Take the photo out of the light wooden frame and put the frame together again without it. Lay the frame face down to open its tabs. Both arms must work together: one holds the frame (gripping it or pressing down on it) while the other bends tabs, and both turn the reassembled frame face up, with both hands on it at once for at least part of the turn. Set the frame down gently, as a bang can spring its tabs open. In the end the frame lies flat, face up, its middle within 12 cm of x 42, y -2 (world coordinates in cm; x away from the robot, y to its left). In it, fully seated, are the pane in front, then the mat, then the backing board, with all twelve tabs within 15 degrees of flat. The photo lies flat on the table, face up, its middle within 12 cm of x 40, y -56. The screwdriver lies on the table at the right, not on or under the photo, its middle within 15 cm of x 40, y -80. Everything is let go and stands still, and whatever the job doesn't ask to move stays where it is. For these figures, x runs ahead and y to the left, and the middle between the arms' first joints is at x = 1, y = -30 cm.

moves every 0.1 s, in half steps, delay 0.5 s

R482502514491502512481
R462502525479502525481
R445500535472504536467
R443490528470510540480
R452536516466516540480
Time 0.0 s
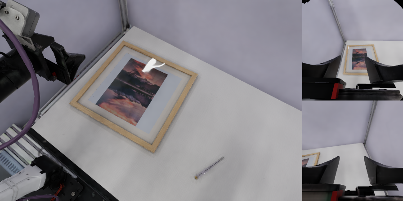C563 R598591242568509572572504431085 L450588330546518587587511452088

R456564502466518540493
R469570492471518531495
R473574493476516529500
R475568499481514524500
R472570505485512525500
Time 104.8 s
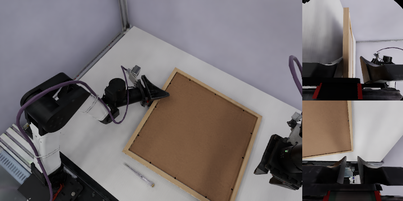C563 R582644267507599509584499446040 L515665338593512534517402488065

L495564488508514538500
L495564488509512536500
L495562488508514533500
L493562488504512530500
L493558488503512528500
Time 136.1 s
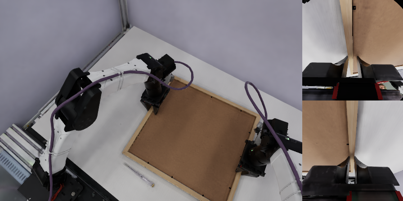C563 R584685275503600504587499450015 L500686332508600497586491450022

R493546481489502503490 L504498507486498467490
R493544481491502504490 L507496504479500457490
R493544481491502504490 L507496504477500456490
R493544481491502504490 L507494504479500463490
R493546481489502503490 L507492504488500476514
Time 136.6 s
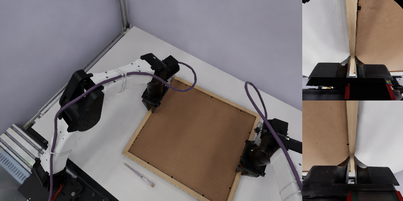C563 R584686275503600503587499450015 L500685332507600498586493450016

R493546481489502503490 L507490504495500488500
R495544482491502504490 L507488504501500496511
R495544482491502504490 L508482508504500501500
R492544483491502504490 L506476510511500511511
R493544481491502504490 L505468512518500524511
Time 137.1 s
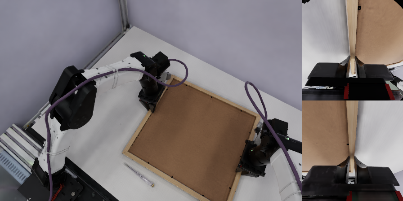C563 R584686275503600503587499450015 L500686332523597488584474452022

R493544481489502503490 L504460507526500534509
R493544481491502504490 L499452504529500539500
R493544481491502504490 L490442497523498531500
R493544481491502504490 L481436495515496521500
R493544481491502504490 L480444499508496510500
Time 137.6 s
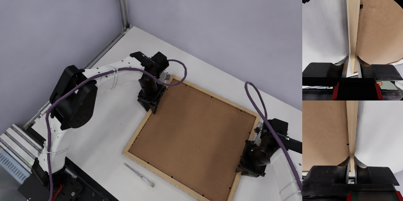C563 R584686275503600503587499450015 L500686332517598490585480452039

R493544481491502504490 L483454508507496504500
R495544482489502503490 L492456512508498500500
R493544481491502504490 L500456516509498496500
R493544481491502504490 L502456517509498496500
R493544481491502504490 L502456517510498494500
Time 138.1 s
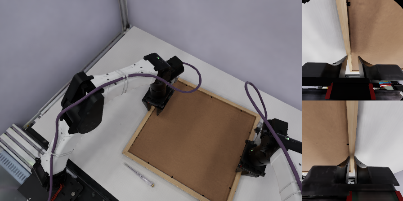C563 R584686275503600503587499451015 L501682328502600497586497450040

R493546481489502503490 L502462515510498494500
R493544481491502504490 L499470510505498495500
R495544482491502504490 L498474506505500495500
R493544481491502504490 L501478504
R493544481491502504490 L501486502
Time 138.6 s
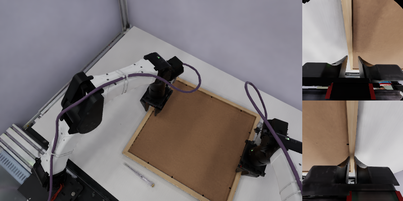C563 R584686275503600503587499451015 L500680329501600498587498450040

R493544481491502504490
R493546481489502503490 L500506500
R493544481491502504490 L500510500
R495544482491502504490 L500510500
R493544481491502504490 L500510500
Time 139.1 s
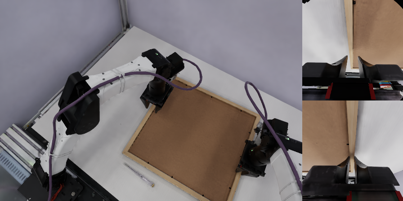C563 R584686275503600503587499451015 L500675330503600502587498450040

R493544481491502504490 L500510500
R493544481489502503490 L500510500
R493544481491502504490 L500508500
R495544482491502504490 L500508500
R495544482491502504490 L500508500
R493544481491502504490 L500508500
R493544481491502504490 L501508498
R493544481489502503490 L501508498
R493546481489502503490 L499508498
R493544481491502504490 L499508498
R493544481491502504490 L499508498
R493544481491502504490 L497508497
R495544482491502504490 L497508497
R495544482491502504490 L499506498
R493544481491502504490
R493544481491502504490
R493546481489502503490
R493544481491502504490
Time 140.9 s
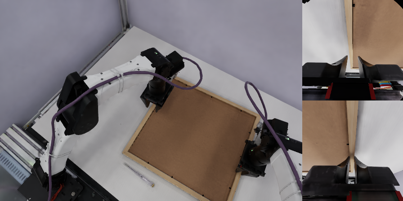C563 R584686275503600503587499451015 L500676330503600502587498450040

R493544481491502504490
R493544481491502504490 L514482525510500494500
R493544481491502504490 L526468549517500490500
R493546481489502503490 L532462558522500487500
R493546481489502503490 L539468579529500483500
R493544481491502504490 L536482587534498482500
R493544481491502504490 L528492578529498485500
R495544482491502504490 L534496586534498482500
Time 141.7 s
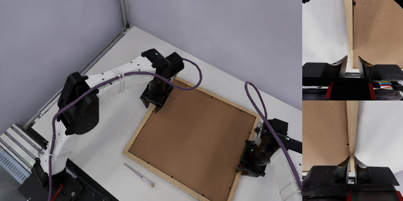C563 R584686275503600503587499451015 L503675332505600504586498450040

R493544481491502504490 L536496587534498482500
R493546481489502503490 L539496585534498482500
R493544481491502504490 L531508575529498485500
R495544482491502504490 L524514565524498488500
R493544481491502504490 L516516554519498491500
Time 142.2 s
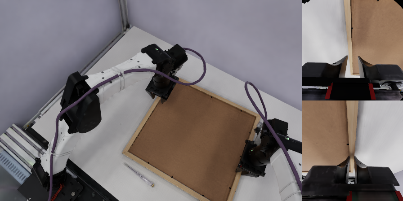C563 R584686275503600503587499451015 L508674342514597518586498449040

R493544481489502503490 L513514549517496492500
R493544481491502504490 L511510544514496494500
R493544481491502504490 L510510540512496495500
R495544482491502504490 L506508537512496495500
R493544481489502503490 L506508537512498495500
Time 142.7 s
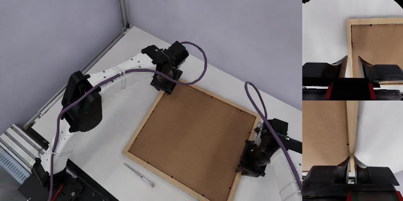C563 R584686275503600503587499451015 L513677351520594529585497448040

R495544482491502504490 L506504537512498493500
R493544481491502504490 L504500532512496495500
R493546481491502504490 L501502527509496496500
R493544481491502504490 L500498523507496498500
R493544481489502503490 L499498520507496498500
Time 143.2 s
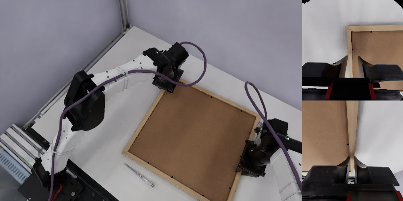C563 R584686275503600503587499451015 L515680354522592532585498448040

R493544481489502503490 L497498520506496500500
R493544481491502504490 L497496520507496498500
R493544481491502504490 L497496518504498499500
R493544481491502504490 L498498514
R495544482491502504490 L500498506
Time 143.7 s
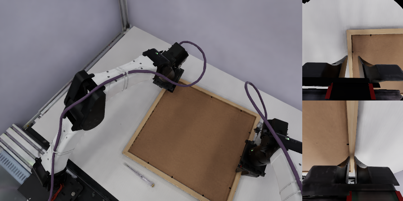C563 R584686275503600503587499451015 L516681356524591534585497448040

R493544481489502503490 L503496503
R493544481491502504490 L506492500
R493544481491502504490 L506490500
R493544481491502504490 L506490500
R493544481491502504490 L506490500
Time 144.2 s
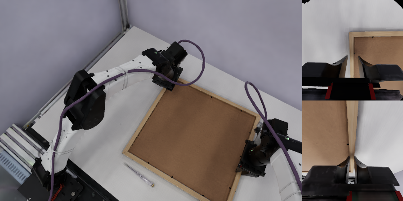C563 R584686275503600504587499451015 L515681358523590536586499449040

R493544481491502504490 L506492500
R493544481491502504490 L504494499
R493544481491502504490 L502496499
R493544481489502503490
R493546481489502503490
R493546481491502504490
R493544481491502504490
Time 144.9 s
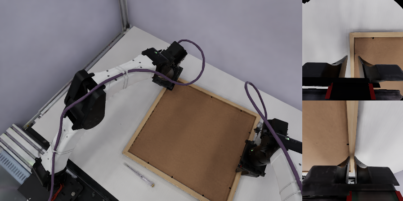C563 R584686275503600504587499451015 L516680359524590537586498449040

R493544481491502504490 L501506502500500500500
R493544481491502504490 L502512507502500499500
R493544481491502504490 L502520507500500500500
R493544481489502503490 L503526505
R493544481491502504490 L501528502
R493544481491502504490 L499528502
R493544481491502504490 L500526500
R493544481489502503490 L500526500498498501500
R493546481491502504490 L498532499
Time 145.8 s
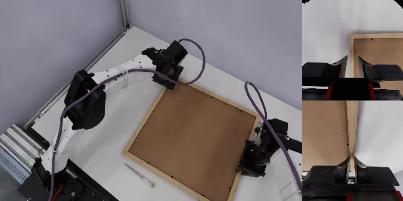C563 R584686275503600504587499451015 L516681359524590537586498449040

R495544482491502504490 L495536496496498505500
R493544481491502504490 L497532497
R493546481489502503490 L496522499
R493544481489502503490 L498516499
R493544481491502504490 L496514501
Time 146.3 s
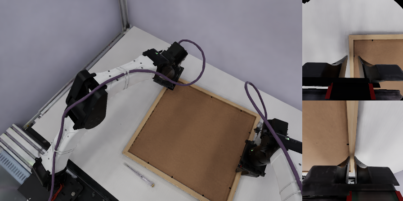C563 R584686275503600504587499451015 L517683360524590537586498449040

R495544482491502504490 L496514499
R493544481491502504490 L496514501
R495544482489502503490 L496516499
R493544481489502503490 L496514499
R493546481491502504490 L497514497
R495544482491502504490 L495514496
R493544481491502504490 L495514496
R493544481489502503490 L495514496
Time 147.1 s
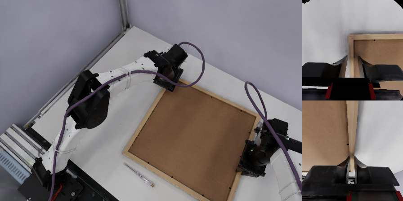C563 R584686275503600504587499451015 L517685360523590537586499449040

R493544481491502504490 L495514496498500501480
R495544482491502504490 L495514496498500501480
R493546481489502503490 L493514496497500503485
R493544481491502504490 L492514492495500505500
R493544481491502504490 L494514490493500502500
R493544481491502504490 L494514490493500502500
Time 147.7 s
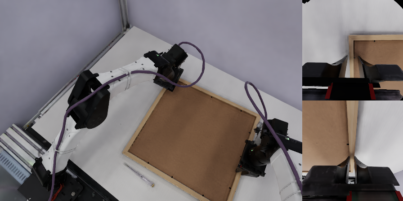C563 R584686275503600504587499451015 L517685360524590538586499449035

R493544481491502504490 L494514490493500502478
R493544481491502504490 L494514490493502502478
R493546481489502503490 L494514490493502502480
R493546481489502503490 L494514490493502502480
R493544481491502504490 L494514490493502502480
R495544482491502504490 L494514490493502502490
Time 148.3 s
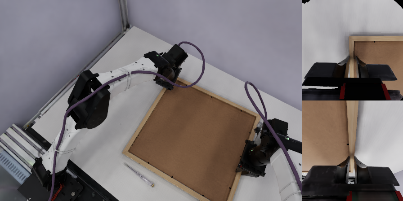C563 R584686275503600503587499451015 L517685361523589539586499450021

R495544482491502504490 L494514490493502502490
R493544481491502504490 L494512490486502490490
R493544481491502504490 L494512490478502475490
R493546481489502503490 L492508492471502463490
R493544481491502504490 L492506492463502453490
R493544481491502504490 L492504492461502452490
R493544481491502504490 L492502492463502453490
R493544481489502503490 L495500488468502458490
R493544481491502504490 L497500489471502463490
R493544481491502504490 L499502487480504476492
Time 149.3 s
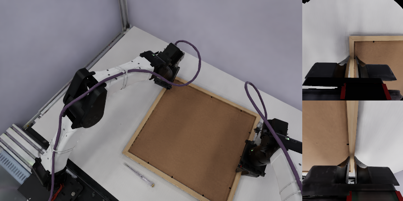C563 R584686275503600503587499451015 L517685361538587531585481450021

R493544481491502504490 L499502487485502486493
R493544481491502504490 L499502487491502495514
R495544482491502504490 L499500487496500505514
R493544481491502504490 L499502487505500520514
R493544481489502503490 L501500488514500533500
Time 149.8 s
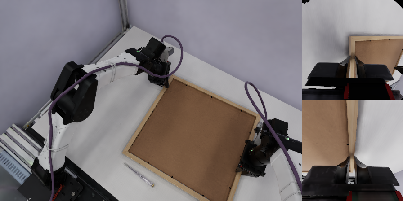C563 R584686275503600503587499451015 L516685361556581520578457455017

R493544481491502504490 L507496489520502541500
R493544481491502504490 L507496489524504548500
R493544481491502504490 L500500492524504548500
R493544481491502504490 L491506494524504550500
R495544482491502504490 L484508491516502540479
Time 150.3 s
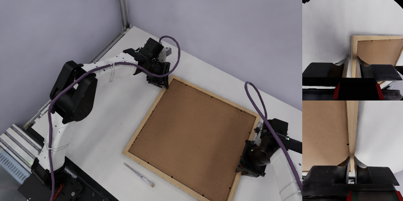C563 R584686275503600503587499451015 L515686361549584523582464456031

R493544481491502504490 L481508493508502531479
R493544481489502503490 L482512491501502519473
R493546481489502503490 L492512485495506511485
R492546483491502504490 L492510485488504499485
R493544481491502504490 L492508485483506487485
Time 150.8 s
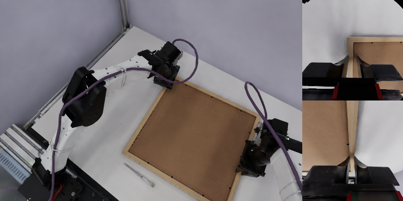C563 R584686275503600503587499451015 L518685361531588535587489451027

R493544481491502504490 L490508485476506475490
R493544481491502504490 L492506483470506465490
R493544481491502504490 L492504483468504464490
R493544481491502504490 L493504481469502469490
R493546481491502504490 L493502481476502481514
R493544481491502504490 L495500482482500491500
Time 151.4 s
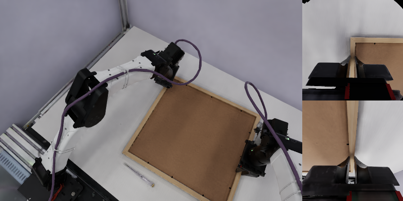C563 R584686275503600503587499451015 L517685362530588537586492450016

R493544481491502504490 L495498482488500499511
R493544481491502504490 L498492485493500502500
R493544481491502504490 L500484485500500515511
R493544481491502504490 L499476487507500527511
R493544481491502504490 L500468485515500537509
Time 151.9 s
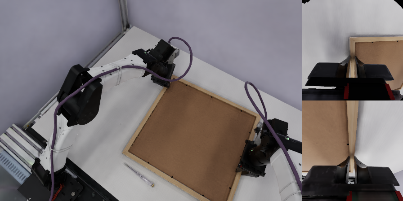C563 R584686275503600503587499451015 L516686362542586528584476451028

R493544481491502504490 L501460482520502539500
R493544481491502504490 L496448476515504529500
R493544481491502504490 L491436481510502517500
R493544481491502504490 L488444492506500508500
R493544481491502504490 L492452500
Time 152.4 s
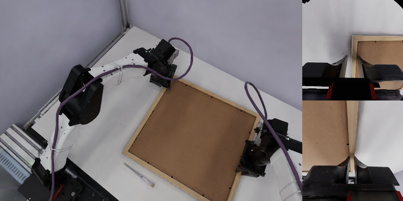C563 R584686275503600503587499451015 L516685361533589530586485452039

R493544481491502504490 L497456503
R493544481491502504490 L500454506505500495500
R493544481491502504490 L504454507506500493500
R493544481491502504490 L504452507506500493500
R493544481491502504490 L506454508506500493500
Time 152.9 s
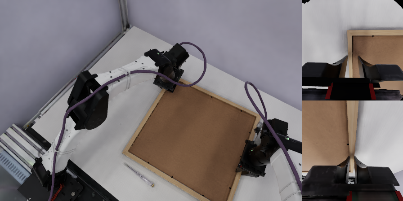C563 R584686275503600503587499451015 L515683356520592534586500450039

R493544481491502504490 L506456508506500493500
R493544481491502504490 L505462505506500493500
R493544481491502504490 L503472503
R493544481491502504490 L502482501
R493546481489502503490
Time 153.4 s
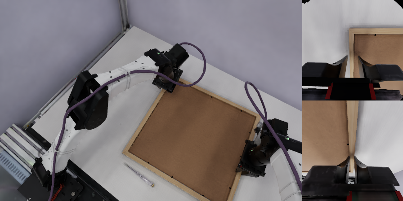C563 R584686275503600504587499451015 L515681357520592534587500450039

R493544481491502504490 L498510499
R493544481491502504490 L498514499
R493544481491502504490 L498514499
R493544481491502504490 L501514498
R493544481491502504490 L501514498
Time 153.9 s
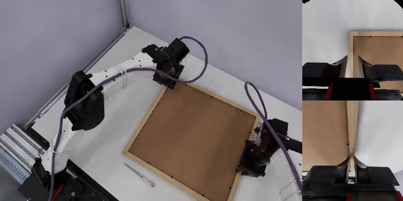C563 R584686275503600504587499451015 L516675357523590537587499450039

R493544481491502504490 L501514498
R493546481489502503490 L498512499
R493544481491502504490 L498510499
R493544481491502504490 L500508500
R493544481491502504490 L502506501
R493544481491502504490 L502506501
R493544481491502504490 L500506500
R492544483491502504490 L500506500
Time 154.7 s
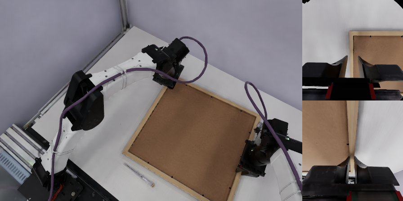C563 R584686275503600504587499451015 L515676357522590537587499450039

R495536486493502502507 L486500484488500507500
R496526491496502501500 L471496463478502513500
R499516496498500501514 L458514447469502516500
R500508500500500500509 L455536438464502517500
R500502500500500500520 L462540448470502512500
R495498505501500502512 L471534461476500510500
R493484504501500502510 L480524474484500506500
R491470504 L486512484489498503500
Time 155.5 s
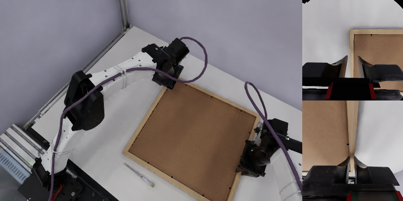C563 R584686274503600503587499451017 L513675355519592533586500450039

R489452501 L487512486489498503500
R490436499 L489510489489498501500
R505428520511502499500 L490508491491498502500
R519424543518502495500 L491506494493498502500
R531424560525502490500 L495506496
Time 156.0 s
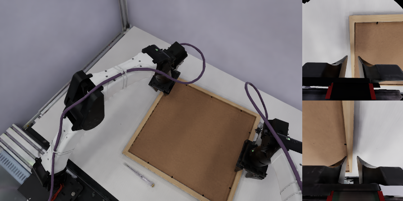C563 R585685274505600502587497451037 L510679350515596525586500449039

R539442571528502487500 L499504498
R543466572529502485500 L502504501
R545486570527502485500 L505500504
R551490580532502482500 L507494504
R558482591537502479500 L507492506
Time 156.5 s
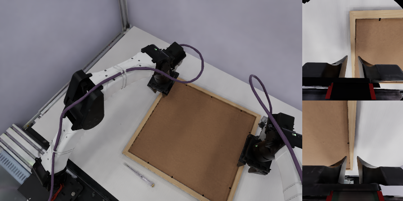C563 R587676281508599510587498451037 L508679348514597521586499449039

R560476591539502478500 L505492505
R552470574532502480500 L503494503
R547478563528502483500 L503496503
R543484553523502484500 L503496503
R543488549521502485500 L503496503
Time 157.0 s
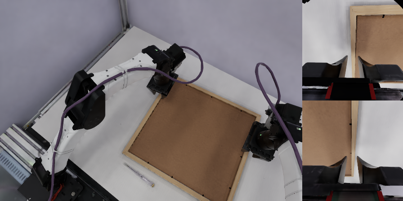C563 R593676294514596526587500451037 L508680348513597520586499449039

R542488545519502484500
R539486540518502486500
R538480537518502486500
R537476533516502488500
R535478530516502488500
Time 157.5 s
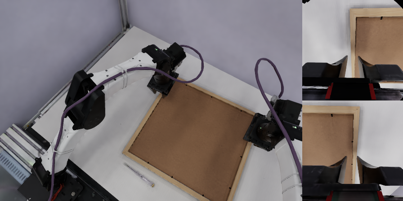C563 R597679303519591536587501451037 L509680348514597520586498449039

R534480528514502487500
R534478526514502487500
R532476521511502489500
R529476516511502491500
R526474511508502492500
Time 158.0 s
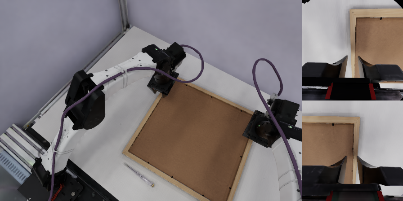C563 R598681306521589540587501451037 L509680348514597520586498449039

R526472511508502492500
R526472509508502492500
R526472509508502492500
R524474511508502492500
R521474508506502493500
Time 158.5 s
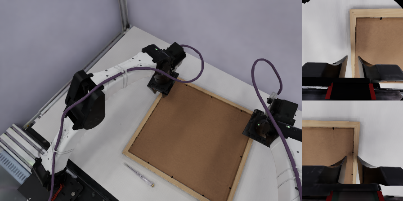C563 R599681309522588542587501451037 L509680348514597520586498449039

R512478508505502495500
R505484505
R498492501
R496494499
R496494499
